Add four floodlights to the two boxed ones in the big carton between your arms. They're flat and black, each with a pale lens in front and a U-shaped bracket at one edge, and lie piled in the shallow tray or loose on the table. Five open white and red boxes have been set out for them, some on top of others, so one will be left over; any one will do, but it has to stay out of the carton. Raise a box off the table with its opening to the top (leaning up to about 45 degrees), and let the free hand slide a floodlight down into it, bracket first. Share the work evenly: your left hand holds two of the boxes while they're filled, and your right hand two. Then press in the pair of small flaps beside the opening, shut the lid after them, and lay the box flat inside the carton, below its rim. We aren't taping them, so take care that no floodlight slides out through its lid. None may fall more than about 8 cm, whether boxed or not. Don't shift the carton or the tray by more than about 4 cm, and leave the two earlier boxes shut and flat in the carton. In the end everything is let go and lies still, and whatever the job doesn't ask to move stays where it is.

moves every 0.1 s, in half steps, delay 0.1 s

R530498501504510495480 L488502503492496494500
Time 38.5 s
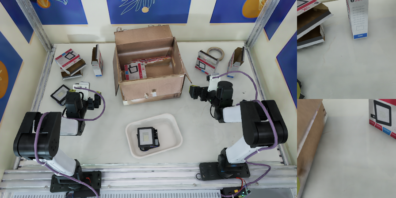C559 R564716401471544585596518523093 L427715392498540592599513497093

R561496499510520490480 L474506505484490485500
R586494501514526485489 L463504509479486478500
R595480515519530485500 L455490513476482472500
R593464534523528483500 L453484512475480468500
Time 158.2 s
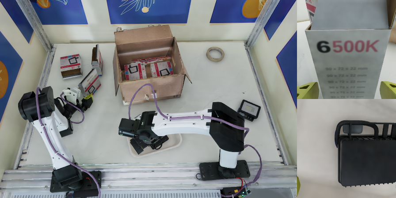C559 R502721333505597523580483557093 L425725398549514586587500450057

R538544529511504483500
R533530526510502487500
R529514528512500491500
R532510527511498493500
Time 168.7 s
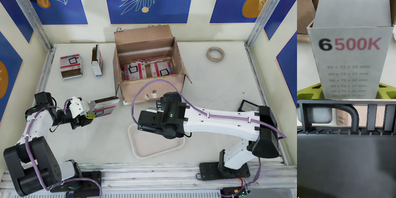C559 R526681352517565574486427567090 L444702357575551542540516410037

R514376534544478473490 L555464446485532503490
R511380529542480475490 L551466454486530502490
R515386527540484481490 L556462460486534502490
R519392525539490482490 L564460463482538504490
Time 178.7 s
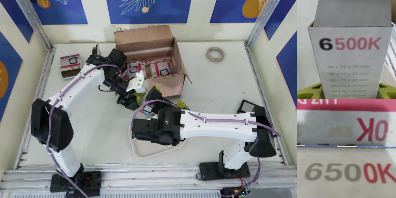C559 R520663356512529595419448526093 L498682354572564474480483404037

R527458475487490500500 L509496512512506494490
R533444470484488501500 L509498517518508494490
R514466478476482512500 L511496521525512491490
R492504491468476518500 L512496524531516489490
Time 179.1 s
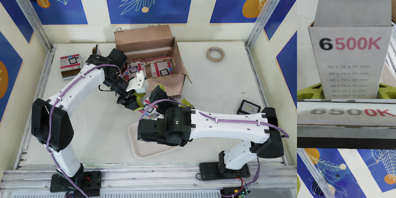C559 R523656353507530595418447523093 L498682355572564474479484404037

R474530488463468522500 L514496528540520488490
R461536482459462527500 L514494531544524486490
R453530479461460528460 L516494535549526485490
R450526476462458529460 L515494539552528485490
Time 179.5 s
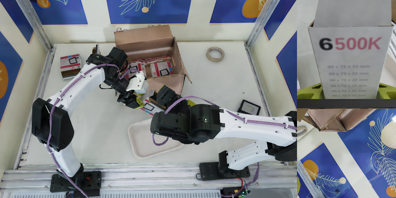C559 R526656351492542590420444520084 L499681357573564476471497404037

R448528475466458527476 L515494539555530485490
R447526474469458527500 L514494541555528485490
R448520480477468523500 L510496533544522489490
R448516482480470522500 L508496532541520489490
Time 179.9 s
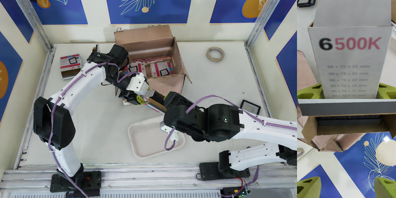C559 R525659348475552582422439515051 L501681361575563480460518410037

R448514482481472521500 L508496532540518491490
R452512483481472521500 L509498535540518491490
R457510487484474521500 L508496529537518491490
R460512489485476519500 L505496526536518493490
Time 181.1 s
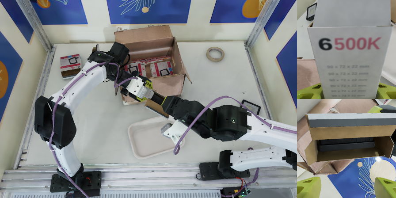C559 R520664345457557570425434508051 L502680365577562484449544426037

R484498498497496508500 L497502508
R490500500 L498502506
R496500499 L498502503
hold
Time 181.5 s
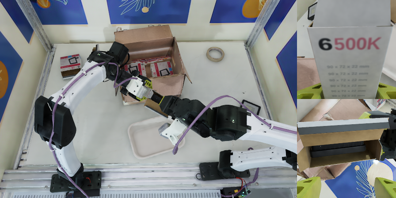C559 R518663345454557568428431508051 L502680365577562485449545426037

hold
hold
R473498512503496502480
R445492525507490508480
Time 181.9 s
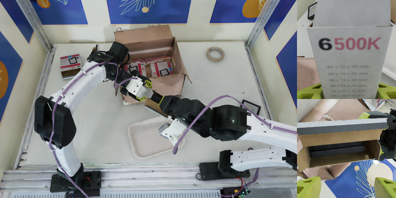C559 R518663345453557568428431507042 L502680365577562485449545426037

R430488532509486512489
R422480535511484516500
R421470537511482519500
R439488536507488513500
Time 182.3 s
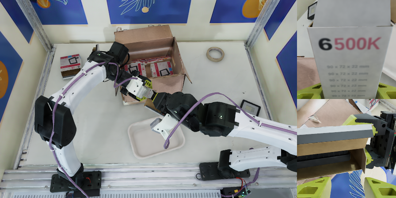C559 R509663351449553568430429503031 L502680365577562485449545426037

R460510532504492508500
R487512517502496507500
R505512509
R515510497493506492492
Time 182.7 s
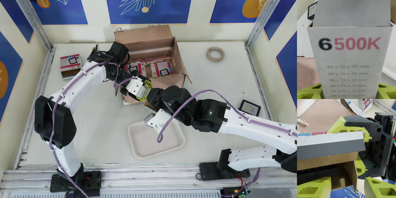C559 R505666356447551567431427500031 L502680366577562485449545426037

R523504487488516480492
R519498492488512486489
R515502504495508494493
R513520513496504495500
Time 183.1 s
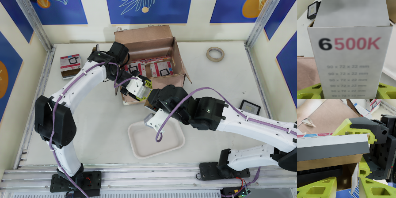C559 R505666355450556566428430505019 L502681366577562485449545426037

R505532516498504493500
R511526511498504496500
R515518504 L503496500
R532480472500504497500 L503496500
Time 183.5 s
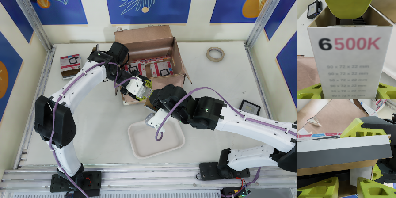C559 R507670357453558567427432507017 L502681366577563485449545426037

R549444444500506497500 L502496497
R569462440500506497534 L502496497
R582486450500506500534 L502500497
R584518474500508497518 L502500497
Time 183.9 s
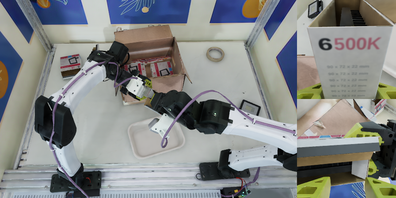C559 R510666350451558565427432506041 L502680366577563486449545427037

R587544476499508494500 L502500497
R584546477499506494500 L501500496
R572532480501506496500
R533524503501502498500
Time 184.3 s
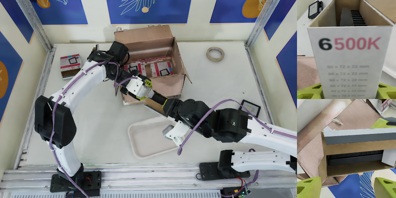C559 R523671346452558566427432507050 L502680366577562486450545426037

R494526528501500498500
R483530532
R479522524501500498500
R469486507
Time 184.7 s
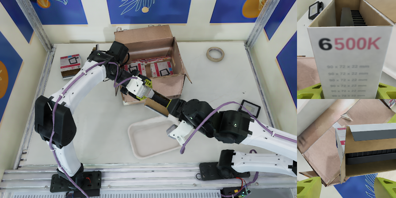C559 R524677349456560567425434509050 L502680366577562485450545426037

R464458500501502506500
R451440505503500510500
R443430509505500516500
R458452518504502511500
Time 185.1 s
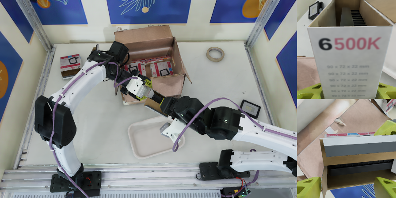C559 R519674350454560566425434508050 L502680366577562485450545426037

R465464526504500511500
R476490524502500507500
R484512521502500501500
R486500515502500501500
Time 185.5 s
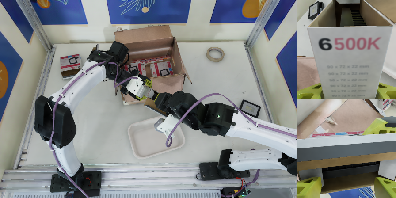C559 R514672353454559567426433508050 L502680366577562485450545426037

R488490509500500503500
R512460479500504500500
R535432449500508500500
R536440447491514485500
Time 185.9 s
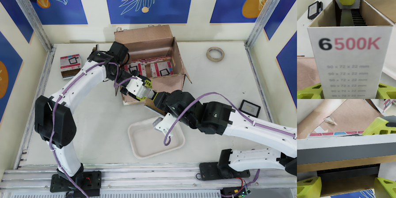C559 R513671353455559566426434508050 L502680366577562485450545426037

R539464459484522472500
R541496486485524471500
R530508491486520469500
R521500486486514472500
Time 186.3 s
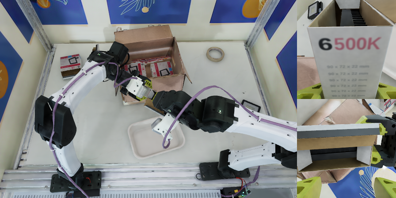C559 R514664347461566564422439516050 L502680366577562485450545426037

R516478489492512484500
R518482494497510490500
R526498495497508490500
R524500496500506490500
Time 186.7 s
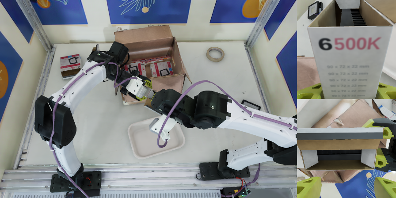C559 R514663346468572562419445521050 L502680366577562485450545426037

R518496496502504494500
R514492498502504494500
R511492499
R507492501
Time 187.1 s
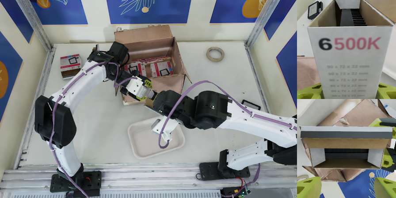C559 R515663346471573562418447523050 L502680366577562485450545426037

R504500501
hold
hold
hold
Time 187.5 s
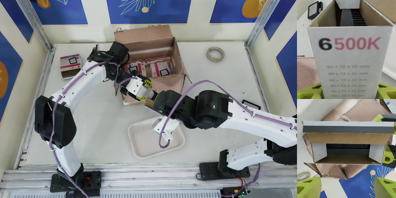C559 R516663346472573563418448523050 L502680366577562485450545426037

hold
R484518485500502503500 L500498500482484504490
R471538469502502504500 L500498500464470507490
R462550455502500501500 L500498500465472506490
R458558452 L500498500476480504490
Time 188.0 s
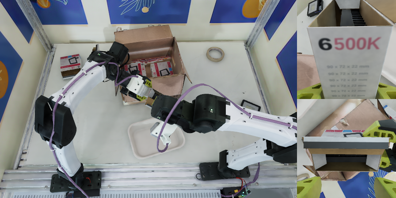C559 R514665342471572563417448522050 L502680366577562485454538420037

R462548481502502501500 L500498500486488502490
R469546507500500503500 L500498500492492501490
R473548532 L499496502494494501490
R470554545499498504500 L502496501
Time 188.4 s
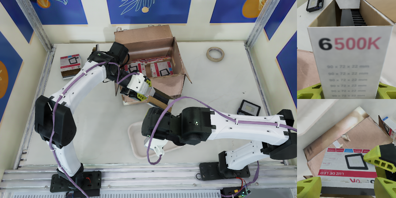C559 R509672337472573562416450520050 L502681366577562485458531415037

R485534539 L502496501
R499514527498494503500 L502496501
R518476516496492502500 L500496503
R535450514496492502500 L500496503
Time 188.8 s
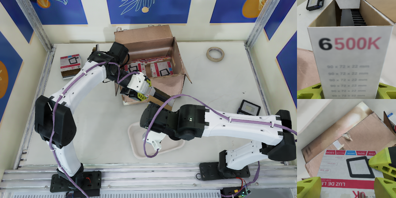C559 R508677344474572564416450521050 L502681366577562485459529413037

R535446510496492502500 L500496503
R527442521501492508500
R515452532501492511500
R515466537501492508500
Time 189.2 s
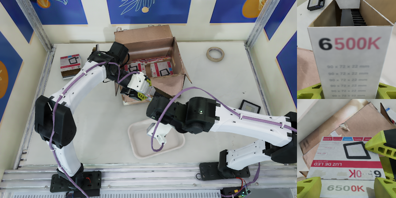C559 R512670347472572564416449521050 L502681366577562485460529413037

R511466539500492510500
R504484541499490507500
R502502547498490506500
R493518545499492504500
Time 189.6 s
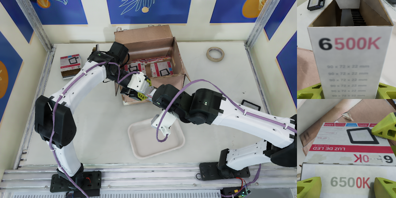C559 R516669354474573563416450522050 L502681366577562485460529413037

R485534539498494503500
R482532519498492503500
R484524508496492502500
R491500488498494503500 L501494498
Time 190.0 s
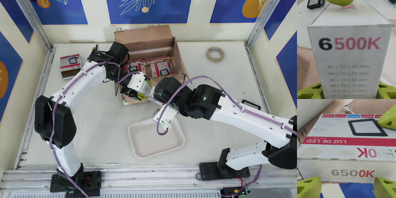C559 R516671359474572564416450522050 L502681366576563486460530413037

R498484476 L502494497
R503474467499496504500 L502494497
R507464465 L502494497
R512464474501502506500 L500496500
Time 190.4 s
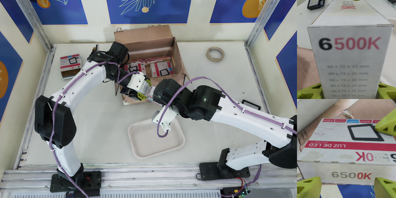C559 R515670356473573563415451521050 L502681366577562485459530414037

R518466481501504506500
R516470482501504506500
R515472481
R513472483
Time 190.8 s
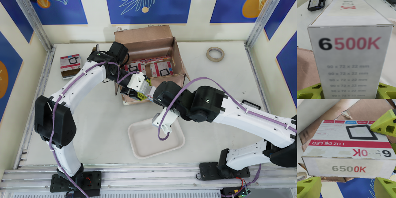C559 R516667353473573563415451521050 L502680366577562485459530414037

R513472483
R514472485501500506500
R514474485
R513478490
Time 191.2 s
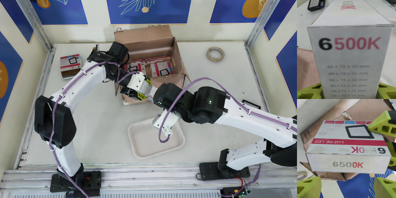C559 R516665350473573562415451521050 L502680366577562485459530414037

R511482493
R510482497
R510484497502500507500
R508484499502500507500
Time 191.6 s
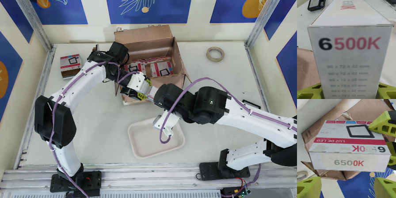C559 R517664350473574562415451521050 L502680366577562485459530414037

R508484499502500507500
R507486498
R503492500
hold
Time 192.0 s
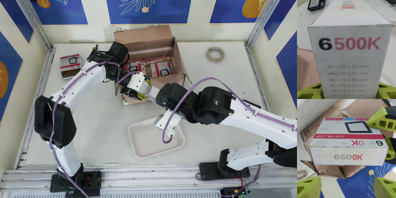C559 R518662350471572563417449521050 L502680366577562485459530414037

hold
hold
R522512514497516500540
R544524529492534501540
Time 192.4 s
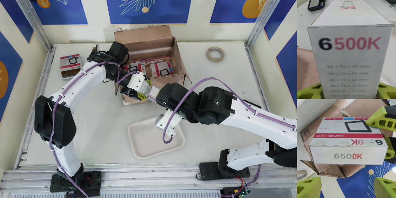C559 R518662349471572563417448521060 L502680366577562485459530414037

R562532538489548504524
R575538543488556503500
R577542537488556503500 L505494514488488499490
R578544533488556503500 L508486529476478494490
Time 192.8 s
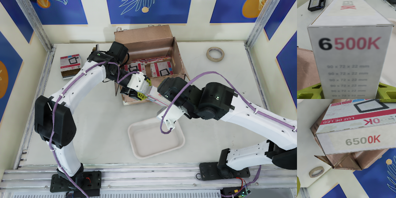C559 R525664355482573565426446540093 L502680366577562485460530414037

R575548530488558503500 L511480539465468493490
R575550528488558503500 L514482544455462490490
R573554526488558503500 L515476552451456488490
R573560526486558502500 L515472555450454486490
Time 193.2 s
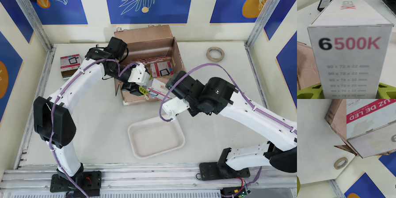C559 R536668361497576565443445561093 L503674369581558489472521406037

R573560524486558502500 L516458558454452484490
R571560520487558500500 L515446559456450481490
R569560516486558502500 L511444561458448482490
R567562512485558503500 L507438563462448483490
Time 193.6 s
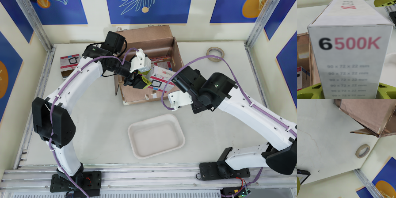C559 R546673365511578561466445577093 L505668375585552496495501400037

R565562510484558505500 L505446565463450486490
R560562504481556505500 L504458569461452488490
R557562501479554507500 L502474570460454489490
R556562500479554507500 L500490576456454491490
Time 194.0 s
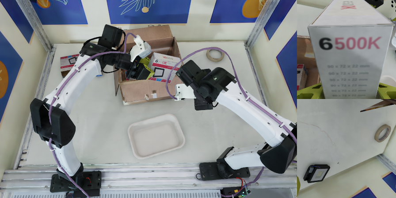C559 R555677369524581554493446584093 L506659380588547504515480403037

R554558499481554508500 L500508578454456494490
R550552501483554509500 L499520583451456495490
R549548502483554512500 L499538583448458498490
R548542504485554513500 L497548579447460499490
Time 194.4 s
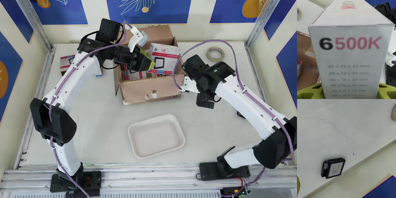C559 R564682372533584543519449584093 L506655385589545509530459414037

R546538503486554515500 L496550580449460501490
R543536503486554515500 L494552579447460499490
R543538500486554515500 L494556579446460501490
R544540499485554513500 L493562578443460501490
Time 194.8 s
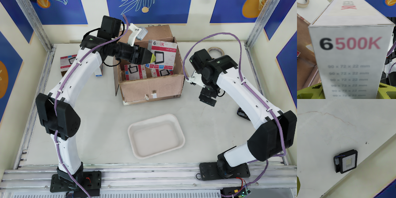C559 R572686374539587531545453576093 L506657391588545511540439432037

R544542496483554515500 L491570579443460501490
R544540496485554516500 L490576578443460501490
R542540495485554516500 L490580578445460503490
R542538495485554516500 L490582578445460503490
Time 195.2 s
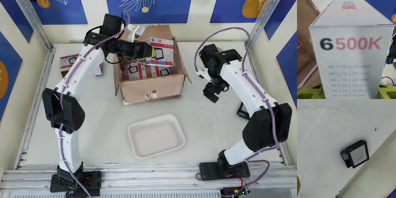C559 R580690377540590519567457561093 L506661398587547513548424456037

R541540493485554516500 L493586578446460501490
R542540492483554515500 L491588579449460501490
R541540489483554515500 L495596582452462500490
R543540488482554516500 L498598587457462500490
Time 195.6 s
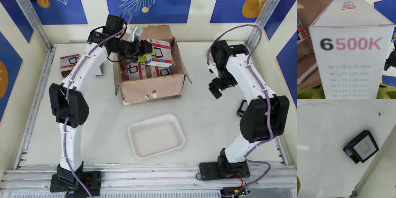C559 R588693379539592507583462541093 L506668404586550513551415485037

R542540485484554518500 L508608572466470501490
R541542483484552518500 L515616555474476505490
R522534482483538515500 L514596544485484503490
R522536482483538515500 L520602536486486505490
